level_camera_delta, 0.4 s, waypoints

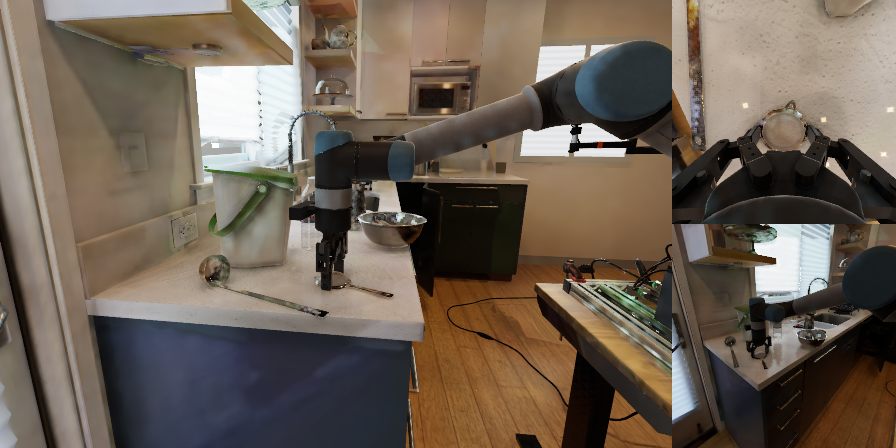R -5 284 697, 0 100 0, 31 0 95, 74. Camera 294, 0 23 97, 100 0 0

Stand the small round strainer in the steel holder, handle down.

R502434523504499507460
